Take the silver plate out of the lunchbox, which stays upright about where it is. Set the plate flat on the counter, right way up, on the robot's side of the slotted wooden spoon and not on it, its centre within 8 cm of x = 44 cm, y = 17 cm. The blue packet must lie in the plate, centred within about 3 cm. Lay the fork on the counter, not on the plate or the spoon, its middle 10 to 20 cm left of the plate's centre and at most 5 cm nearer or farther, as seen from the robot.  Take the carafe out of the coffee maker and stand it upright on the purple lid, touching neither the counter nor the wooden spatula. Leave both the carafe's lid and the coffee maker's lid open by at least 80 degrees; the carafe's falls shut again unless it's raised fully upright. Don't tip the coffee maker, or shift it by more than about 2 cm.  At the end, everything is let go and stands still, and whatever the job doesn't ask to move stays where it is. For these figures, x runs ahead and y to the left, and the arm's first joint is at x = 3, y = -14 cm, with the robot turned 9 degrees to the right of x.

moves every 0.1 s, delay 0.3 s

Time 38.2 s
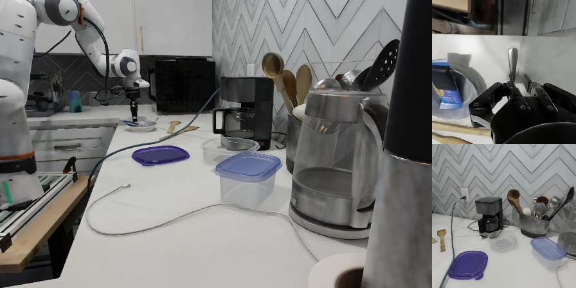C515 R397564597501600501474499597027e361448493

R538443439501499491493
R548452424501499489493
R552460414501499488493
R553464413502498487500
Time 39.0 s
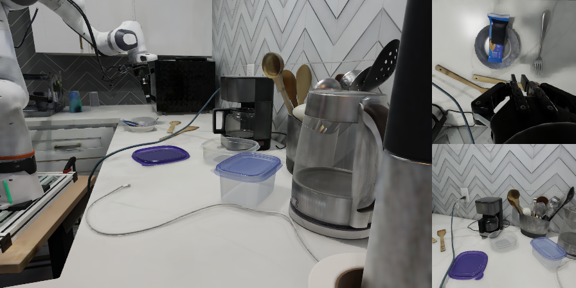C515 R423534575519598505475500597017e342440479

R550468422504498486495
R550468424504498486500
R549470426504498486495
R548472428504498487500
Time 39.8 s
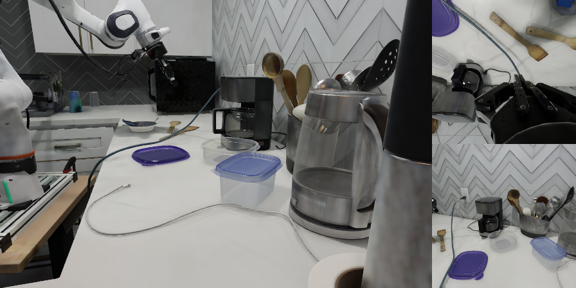C515 R462513532547587512475500597004e329439468

R549485423504498485500
R550490419504498485500
R544496428503498487500
R538500441502497489500
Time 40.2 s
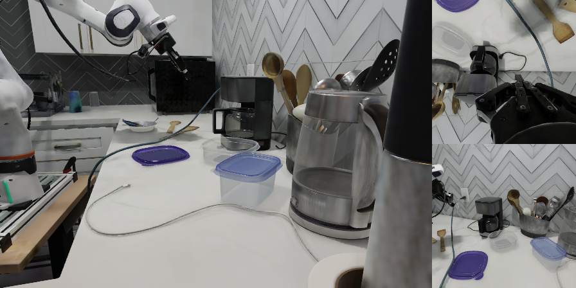C515 R478505512560579515475500597000e330438465

R526502462502497492500
R518500477501497494500
R511499491500498496500
R506497497500498497500
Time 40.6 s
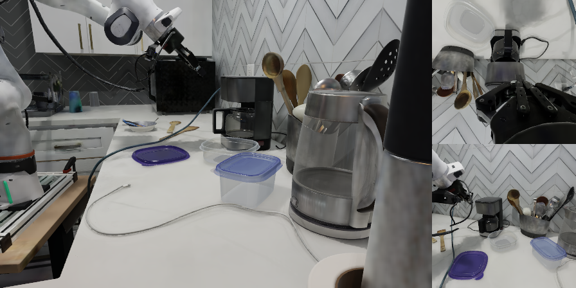C515 R491503488569570518476500597000e335438461

R504498500
R502499500
R502499499
R502499498
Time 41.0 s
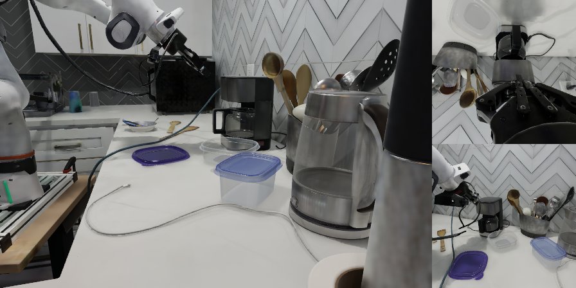C515 R494503485571567519475500597000e337438460

R502500498
hold
hold
hold
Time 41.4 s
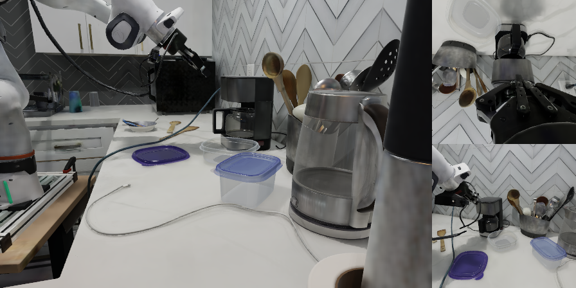C515 R495502485572567519474500597000e337438460

hold
hold
hold
R504505502501500498500
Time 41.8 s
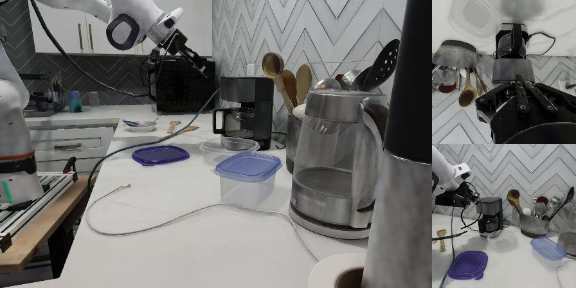C515 R495503484572566520473500596000e338438460

R509511504502501495500
R515519506502501492500
R517524507502501491500
R513523505501501493500
R511516504500501496500
R512506503
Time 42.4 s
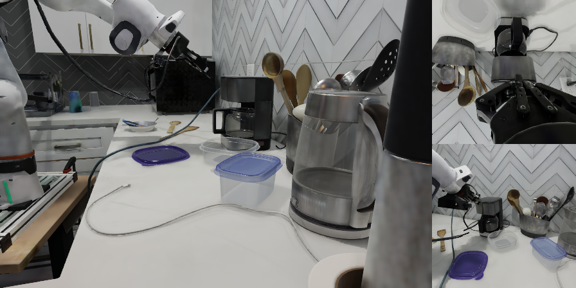C515 R498504486576561521474499597000e342439460

R514498503
R516495503
R513496502
R508499502
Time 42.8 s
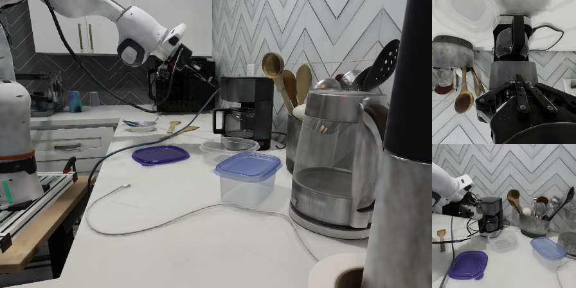C515 R502510487579558521475500597000e349439461

R505493502
R502485502
R502477502
R501473502
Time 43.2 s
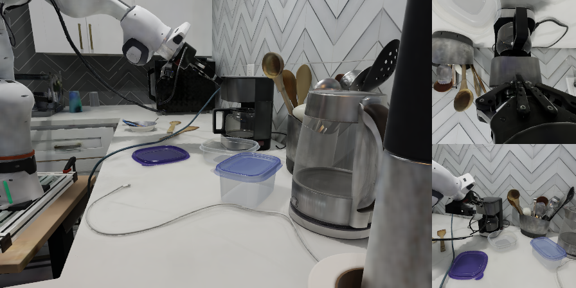C515 R505509487580557520476500597000e351440463

R507466503
R513460505
R522455508
R531453510
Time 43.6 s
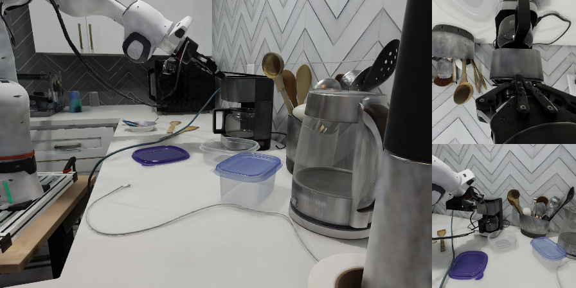C515 R507503488581556519476502597000e350440463

R541460511
R550468512
R558478513499502502500
R563485514
